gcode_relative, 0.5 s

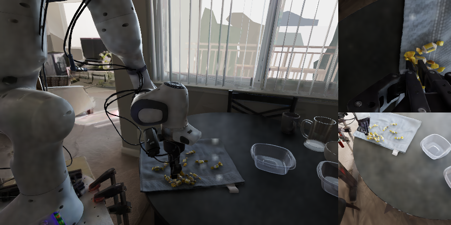R 383 -51 63, 0 1 -100, 40 92 1, 13. Camera 55 -508 557, 51 76 -40, 83 -55 0

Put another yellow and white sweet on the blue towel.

G91 G1 X57.7 Y95.6 Z2.1 A0.0 B0.0 C0.0 S0.0
